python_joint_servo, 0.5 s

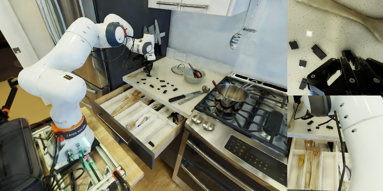R joints 22 60 -10 -67 11 127 86, 735 203 18, 1 0 -100, 97 23 1, 18. Camera -77 -525 638, 56 55 -62, 69 -72 -1
arm.servo_j([0.384, 1.048, -0.178, -1.173, 0.199, 2.218, 1.509])
arm.gripper.move(0.018)

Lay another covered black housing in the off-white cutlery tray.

arm.servo_j([0.370, 0.697, -0.207, -1.701, 0.204, 2.383, 1.438])
arm.gripper.move(0.000)
